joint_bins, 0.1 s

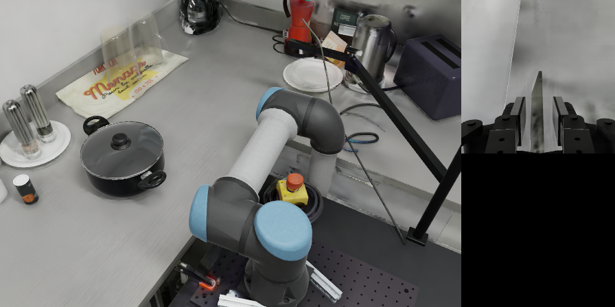R joints -264 1 89 -90 -204 -90, 528 -37 -266, 49 -87 0, 0 0 -100, 22. Camera -472 -156 981, 61 36 -71, 51 -86 0

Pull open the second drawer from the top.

128 128 128 128 128 128 31
